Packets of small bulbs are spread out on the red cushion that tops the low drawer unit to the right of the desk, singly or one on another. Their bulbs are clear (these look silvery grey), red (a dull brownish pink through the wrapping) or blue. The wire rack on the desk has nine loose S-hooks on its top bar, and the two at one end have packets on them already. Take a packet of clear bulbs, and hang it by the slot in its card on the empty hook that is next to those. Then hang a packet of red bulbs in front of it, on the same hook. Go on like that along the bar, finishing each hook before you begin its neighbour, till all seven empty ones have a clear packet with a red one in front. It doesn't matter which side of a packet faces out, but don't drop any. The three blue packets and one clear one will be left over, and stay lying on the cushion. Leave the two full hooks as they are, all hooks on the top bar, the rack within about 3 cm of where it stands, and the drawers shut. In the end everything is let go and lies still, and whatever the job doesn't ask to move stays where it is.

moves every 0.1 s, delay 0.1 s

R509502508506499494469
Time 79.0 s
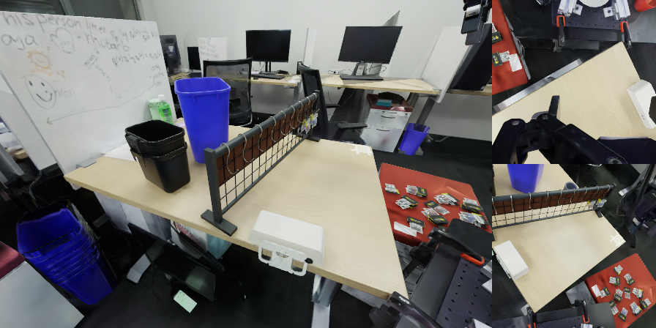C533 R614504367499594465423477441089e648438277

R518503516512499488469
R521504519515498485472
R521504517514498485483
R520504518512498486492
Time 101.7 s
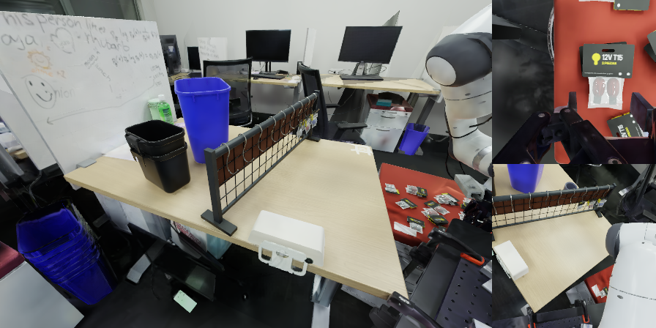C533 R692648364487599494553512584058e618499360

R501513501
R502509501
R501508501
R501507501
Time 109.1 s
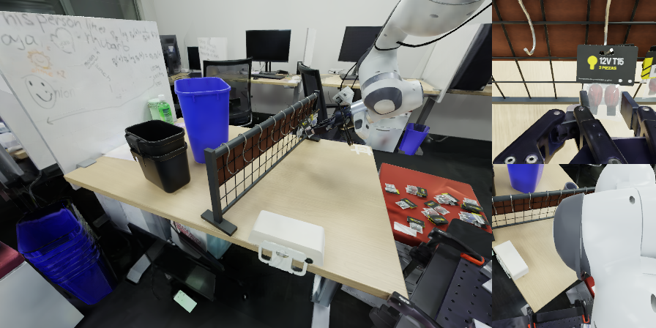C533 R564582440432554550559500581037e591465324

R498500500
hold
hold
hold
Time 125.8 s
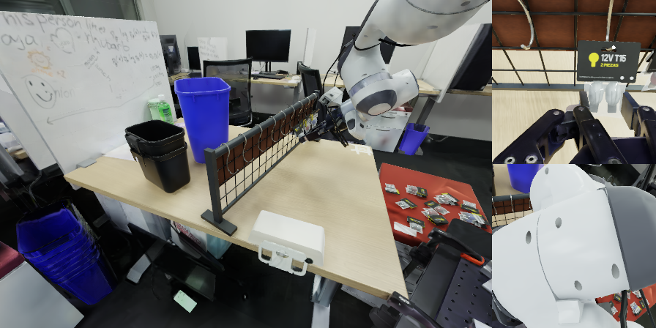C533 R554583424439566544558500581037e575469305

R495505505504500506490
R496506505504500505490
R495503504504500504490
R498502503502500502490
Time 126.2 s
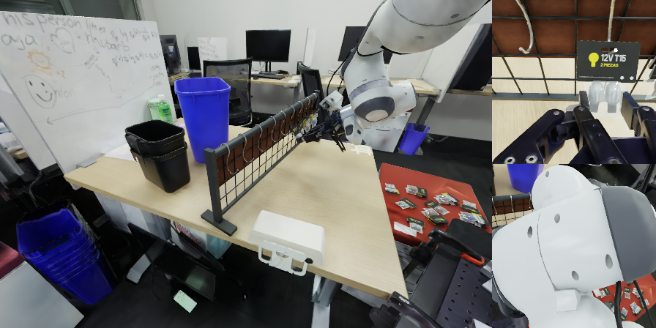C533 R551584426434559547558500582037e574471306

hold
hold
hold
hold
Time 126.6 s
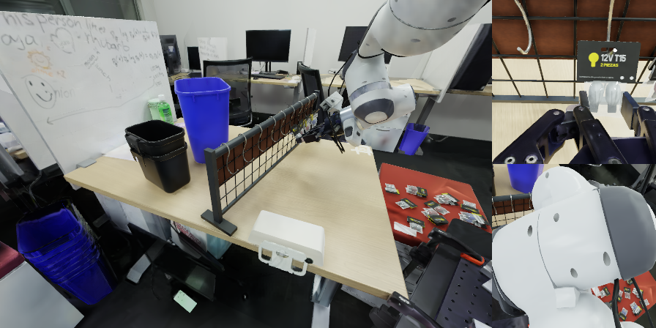C533 R551585426433558547558500582037e574472307

hold
hold
hold
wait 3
R500500500500500500515
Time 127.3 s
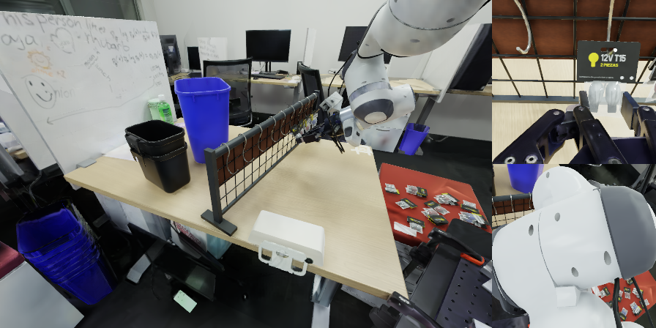C533 R551585427433558547558500582037e574472307

R500500500500500500515
R500500500500500500515
R500500500500500500506
hold
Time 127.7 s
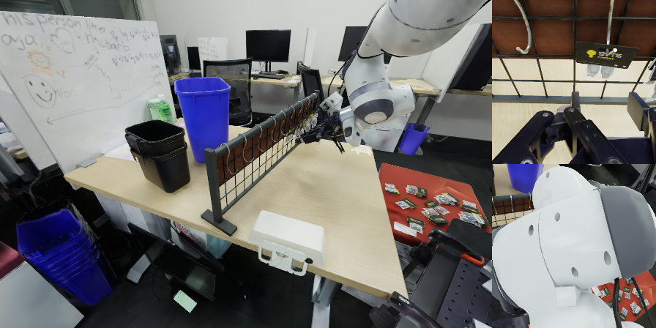C533 R551585427433558547558500582052e574472307

hold
hold
hold
hold
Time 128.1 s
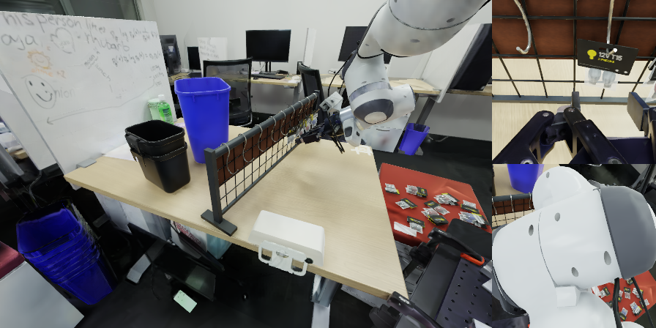C533 R551585427433558547558500582052e574472307

hold
hold
R506493497500500500506
R513487494500500500506
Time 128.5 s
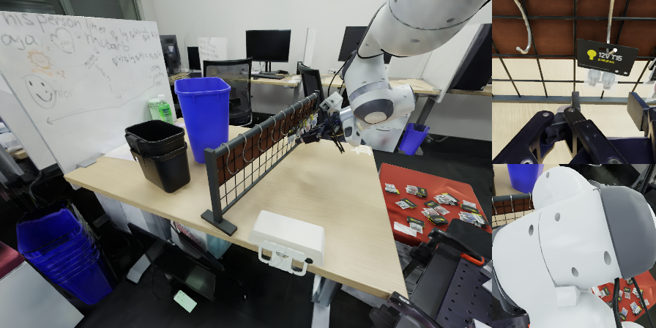C533 R551585427433558547558500582053e574471307

R517481495502497496500
R515482497503493492500
R513483502503490489500
R514482504503489489500
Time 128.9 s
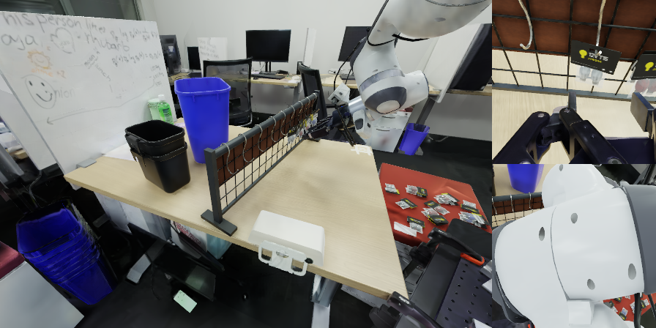C533 R557578426435562545552493585058e578467305

R516479507503488489500
R514480507502487489500
R513481509502487489500
R512482510502487490500
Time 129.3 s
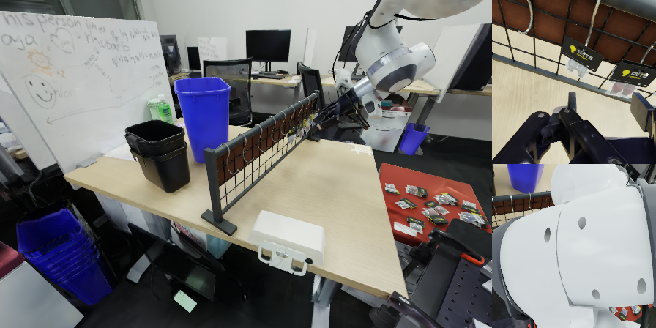C533 R564570429439570536533481592058e579465306

R514483512502487491500
R513483512502486490500
R510486511502488492500
R507489508501491494500
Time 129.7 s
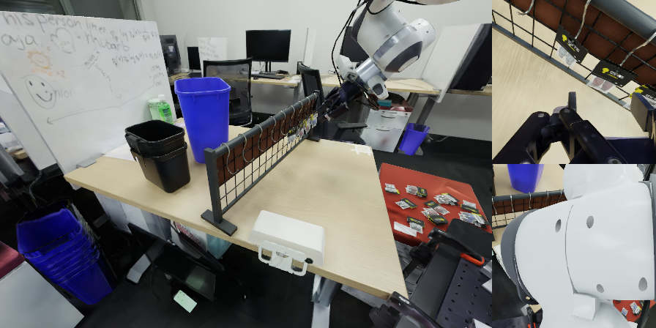C533 R569563434443577528512474596058e581465309

R504496503500496497500
hold
R499501498
R499501498
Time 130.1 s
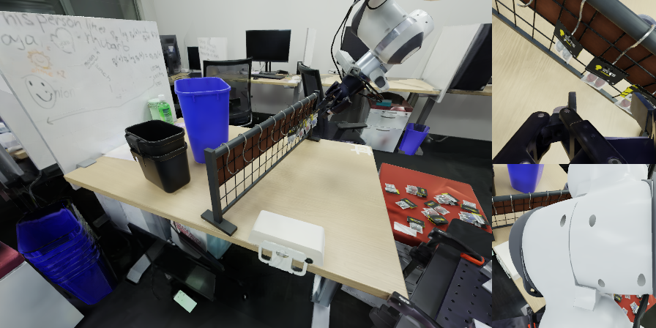C533 R571561435444579525505473596058e581466311

hold
hold
hold
hold
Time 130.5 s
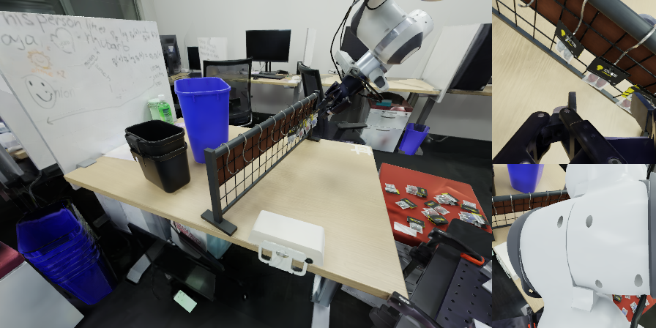C533 R570561435445580525505474596058e580466310

R501500501e500501501
R502501502501499499500e500501502
R505503503502497498500e500502504
R508504505503496497500e500503506
R512505508504495496500e501504508
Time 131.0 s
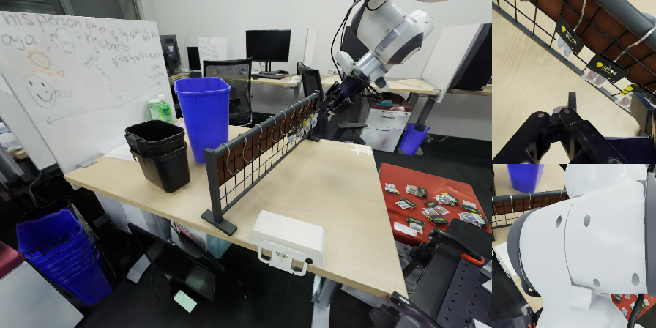C533 R572562436446580525503471596058e580467311

R513506509505494495500e501504509
R516508510506493494500e501505511
R518510510506492494500e501505512
R521511511506490493500e502506514
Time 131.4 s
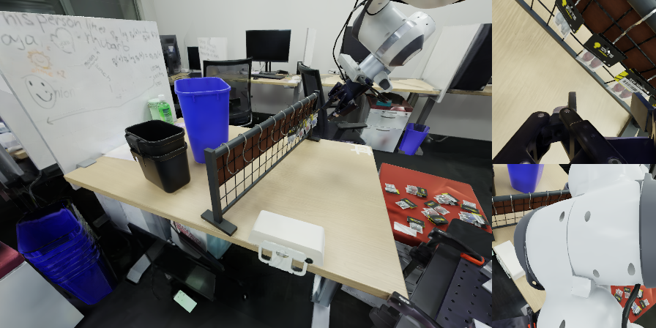C533 R578564439449582527491464593058e580468314

R523511513507489492500e503507515
R525511513507489491500e503507515
R527513513508488491500e503508515
R529515513508487490500e504509517
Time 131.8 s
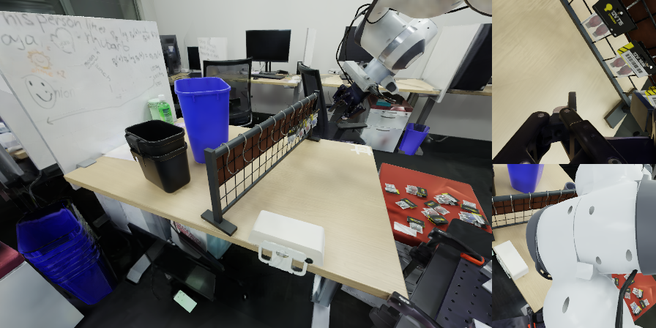C533 R588569443455585528472457586058e581471319

R532515514507486490500e505510519
R533516513507485489500e506510520
R535517513507484489500e507511520
R538518512507483489500e508511520
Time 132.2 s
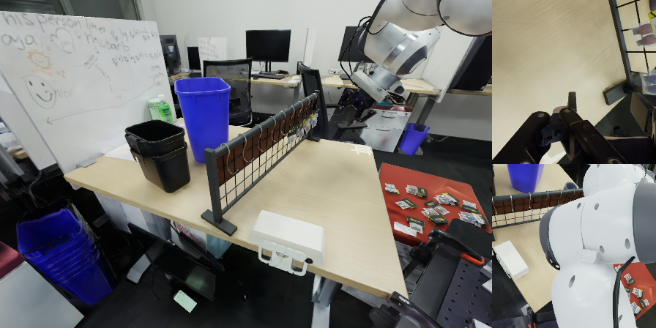C533 R602575448463589528448455573058e582475326

R539519511506482488500e509511521
R540519510505482488500e511511521
R541520509505481488500e511512521
R543521508505480488500e512513521
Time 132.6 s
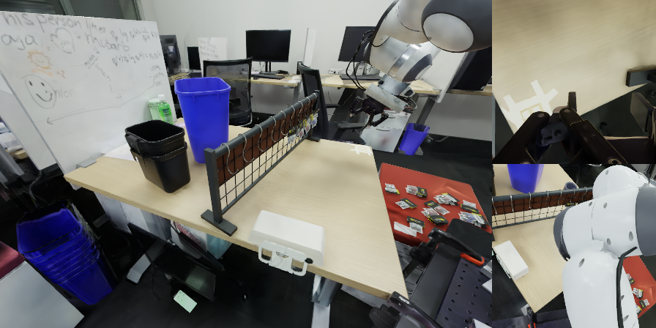C533 R619583451472592527424461552058e586480334

R544522507504480488500e514513522
R544522505503480489500e516512521
R544522504503479489500e517513521
R546523502502479489500e518514521
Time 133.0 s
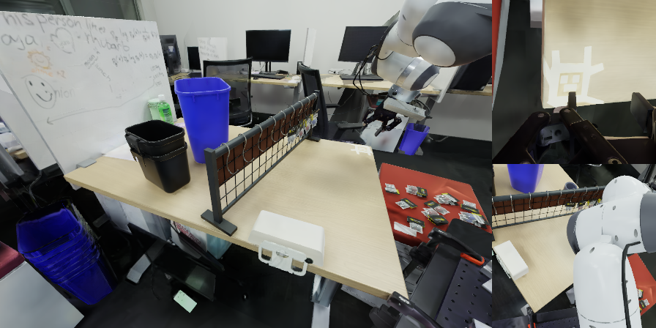C533 R635591453479595525408473528058e590485341

R546524500501479490500e519514520
R545524499500478490500e520514519
R546524497500478491500e521514519
R544524496500478491500e521513517
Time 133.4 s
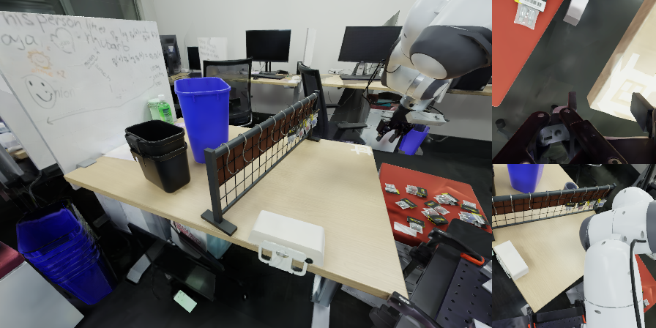C533 R657602451488597521401489493058e598492350

R543525493500478492500e521514516
R543525492499479493500e522513515
R543524491498479494500e524514514
R541523491498479494500e524513513
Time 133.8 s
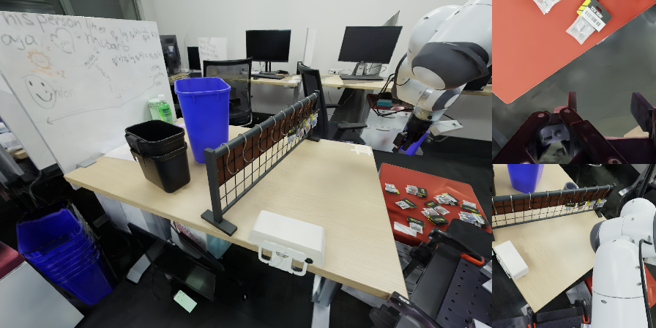C533 R676612446493598516408500462058e607498356

R538523489498479494500e523512511
R537524487498480495500e522512510
R536523486498481496500e523512509
R535521486498481497500e524512508
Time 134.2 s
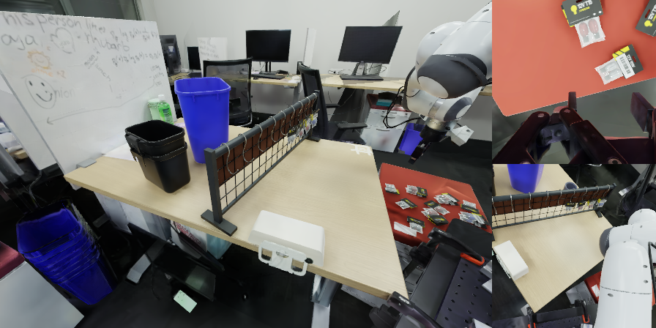C533 R692622440497599511423505436058e616503361

R532520486498482497500e523511507
R529520487498483497500e521511506
R528520486498483498500e521511505
R526519486498484499500e521510504
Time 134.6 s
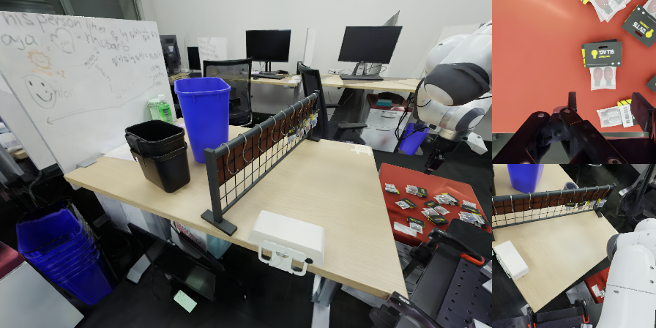C533 R705631433499600506443505418058e624508363

R524516487498486499500e520509503
R521515488498487499500e517508503
R518514488498487499500e515508502
R517514489499489499500e515507502
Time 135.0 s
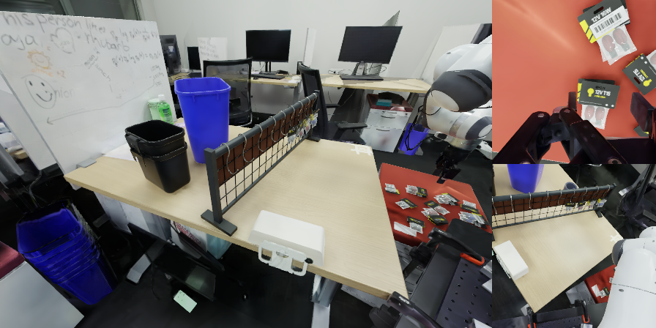C533 R715637426500600502461502408058e631512364

R515511491499490500500e514505501
R513509492499491500500e512505501
R510508494499493500500e510504500
R507507496499495500500e508503500
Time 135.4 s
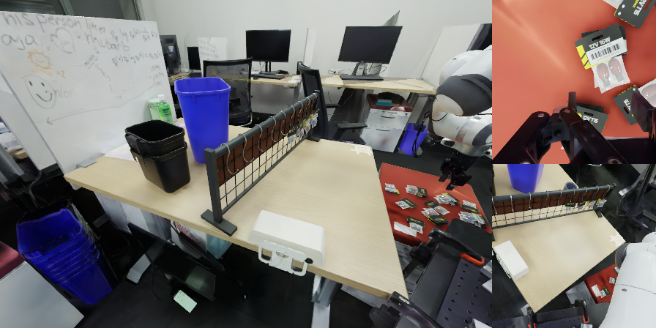C533 R721642421500600500474500403058e636515365

R505505498500496500500e506502500
R504502500e504501500
Re502499500
R500500503
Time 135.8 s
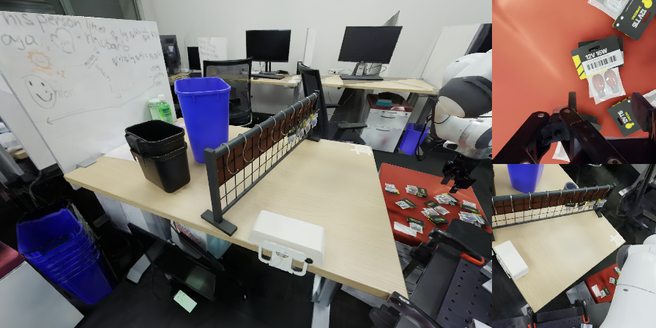C533 R723644419500600499478499402058e638516365

R499500503
R499499503
hold
hold
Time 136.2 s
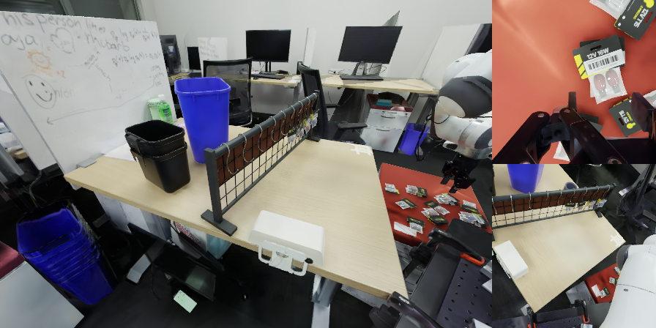C533 R723644419500600500478500402058e638516365

hold
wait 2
R500501499500496500500
R500502497500493500500
R500505495500489500500
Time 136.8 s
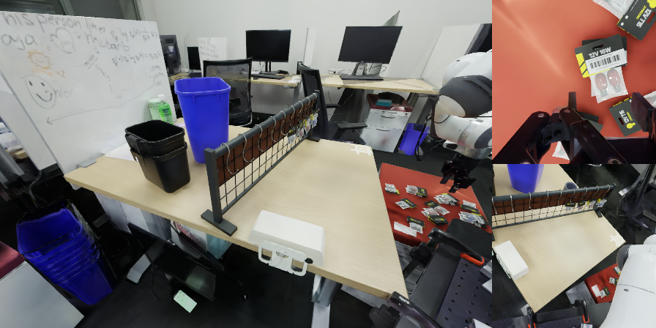C533 R722644420500600500482500402058e638516365

R500506494500485500500
R499510495500484500500
R499512494500484500500
R500514496500491500500e513499500
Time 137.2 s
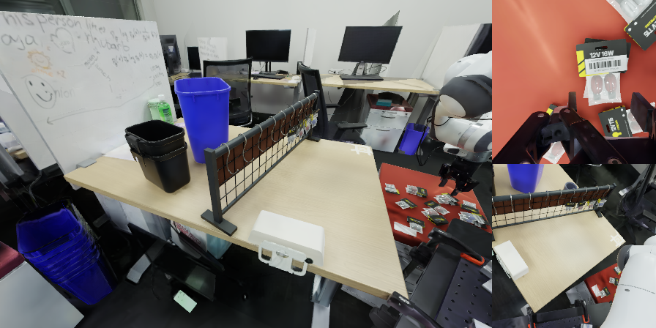C533 R722647418500600500504500400058e639516365

R501514498e515499499
R502511501
R501506501
R499507500
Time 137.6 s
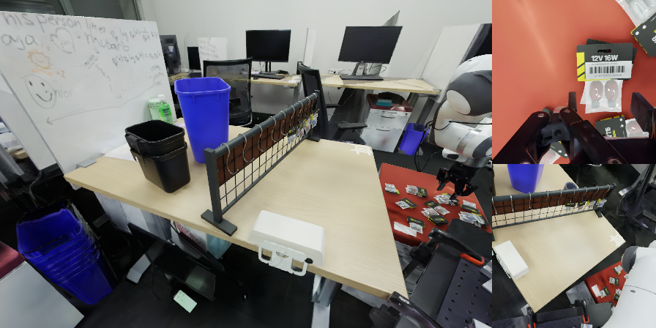C533 R722652417499600500509501400058e643516365

R499508500e508500499
R501508500e512499499
R502506500
R502504500
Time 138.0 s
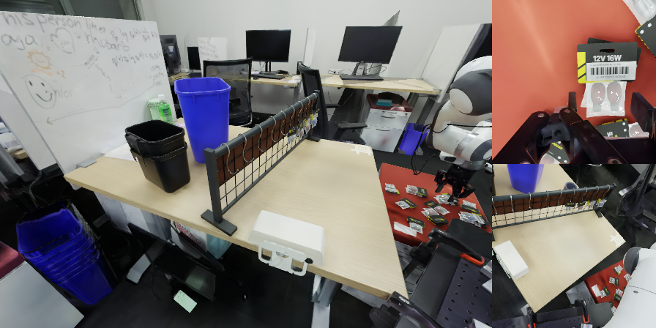C533 R722655417500600500509500400058e646517364

R499505500
R499505499499500499467e508497499
R501503499499500499467e511494498
R501500500500500500471
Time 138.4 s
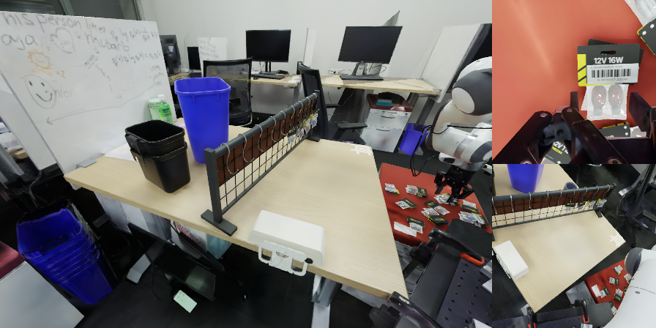C533 R722656417500600500509500400050e647517364

R501499498500501501481
R499501498499500500489
R498501499499500500489
R501500499500500500489
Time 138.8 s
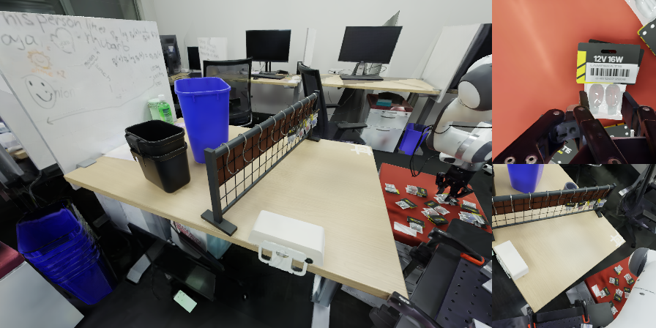C533 R722656417500600500509500400037e650515364

hold
hold
hold
R499500501
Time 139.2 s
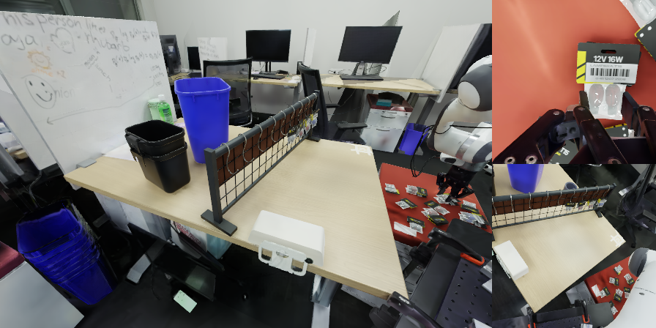C533 R723656416500600500509500400037e650516364

hold
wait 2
R498491502
R496482503
R492471506498503497490
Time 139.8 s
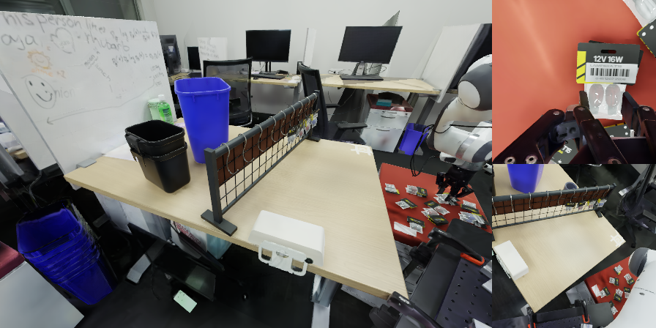C533 R722656417500600500509500400037e650515364

R489468506496507493490
R483467510495510489490e465480500
R480465512494512487490e459484498
R481463514495513487490
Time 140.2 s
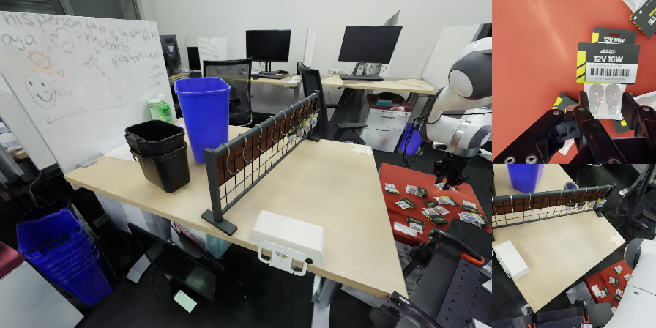C533 R717642422509599496497496400037e638507364

R481463515495513487490
R479467515496512486490
R481468515496512485490
R481468516497513485490
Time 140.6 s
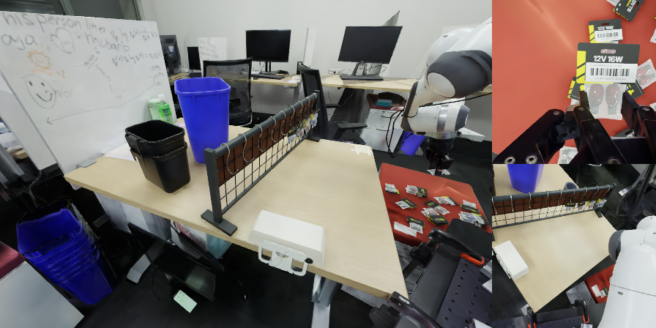C533 R708627429526596487478493403037e622505362

R481466517498513485490
R484472515499510487490
R487478512499508489490
R496490505499504494490
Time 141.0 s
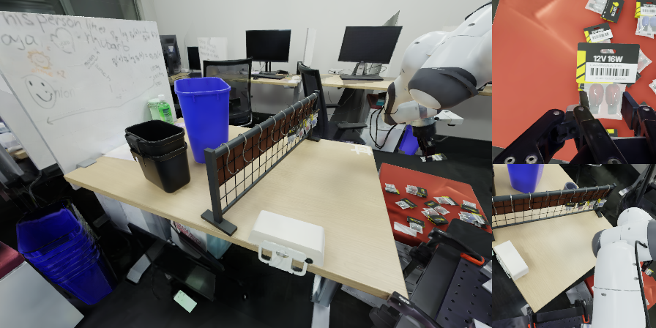C533 R700615436540589480462497408037e610508360

R501496502
R504500499
R502500500
hold
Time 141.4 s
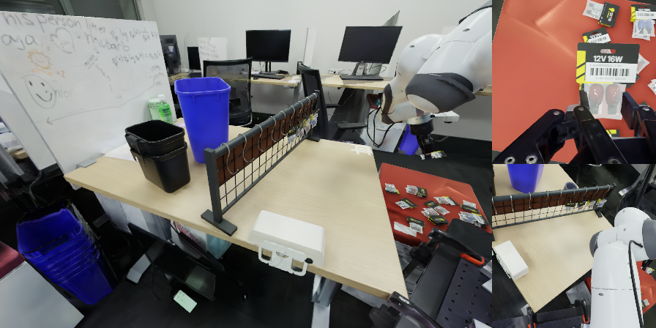C533 R699613437543588478460497409037e609509360

hold
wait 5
R499499501e500500500
R496498502502502500490e499499499
R492497503504504501490e497497498
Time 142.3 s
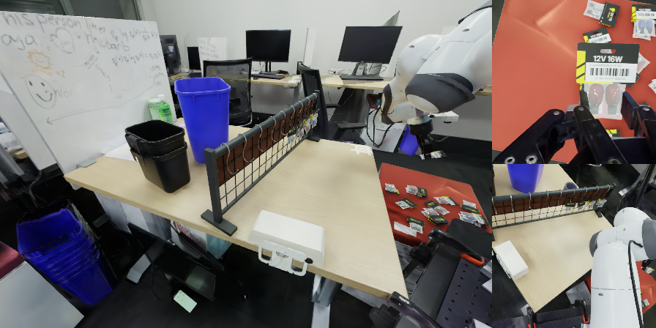C533 R699613437543588479459498409037e608509359

R486496504506506501490e494494497
R482495505507508502490e492492496
R477494507508510502490e491490495
R474493507510512503490e489489494
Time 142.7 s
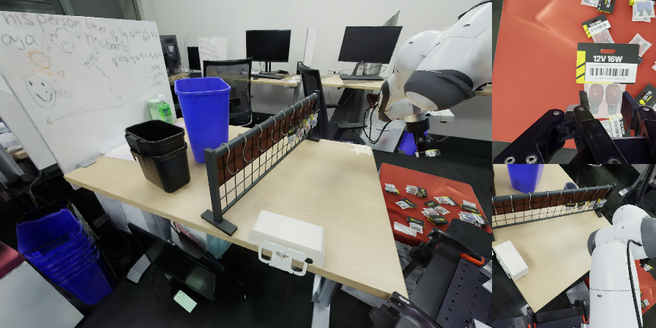C533 R695612439541589482452504412037e607508358

R471491507511514503490e487487492
R467490507512515504490e485486490
R463490508513517505490e485485489
R461489507513519506490e485484488
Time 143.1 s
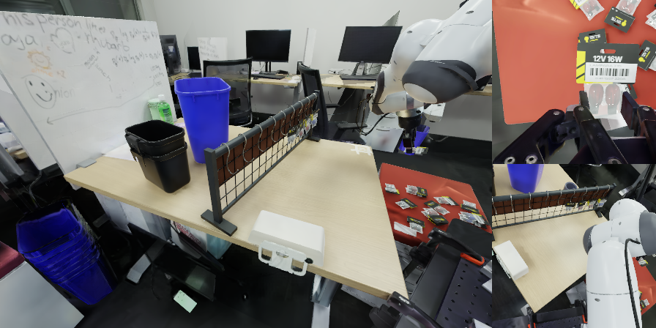C533 R681608444534594490432516428037e601503355

R460488506513520506490e485483487
R457487506513521507490e484482485
R455487505514523509490e484482484
R453486504513524510490e484481482
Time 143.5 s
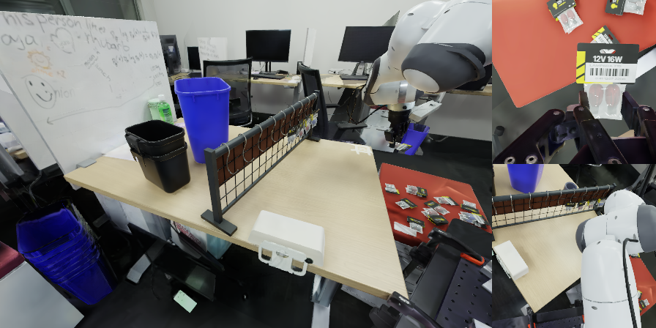C533 R667604447525597499415521452037e596497351

R452485502512525511490e485481481
R450485501511526512490e486481481
R451485499510527513490e487480479
R451485497509527514490e488480479
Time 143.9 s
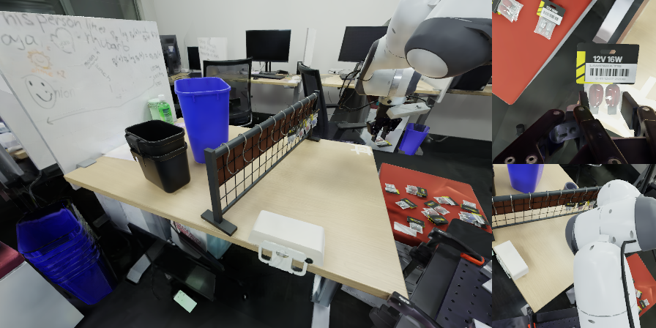C533 R644597450510599511401510496037e589489343

R450485495508528516490e489480478
R450485493506529517490e490480477
R451485491505528517490e492480476
R452484490503528517490e493480476
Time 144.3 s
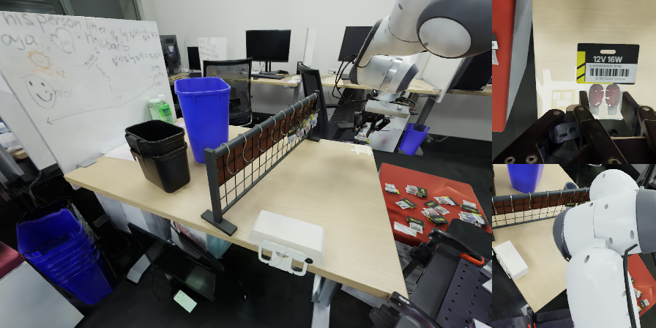C533 R623591448494598521409486538037e585481334

R454485487502528518490e495481476
R455486486500528519490e496481476
R457487485499527519490e498482477
R459488483497526519490e499483478
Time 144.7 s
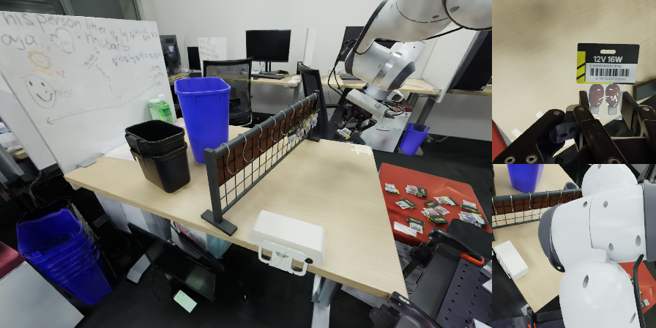C533 R606586445481594528434466567037e583474326

R460487482496526519490e500483478
R463489481494525518490e501484479
R465490481493524518490e503484480
R468491480493522517490e504486481
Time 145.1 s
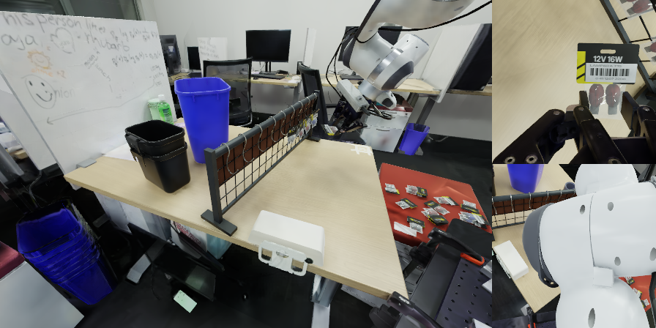C533 R588580437466588533481459589037e583467316

R471491480493521517490e504486482
R473492480492520516490e505487483
R475493481491519515490e505488485
R478494482491517514490e506489487
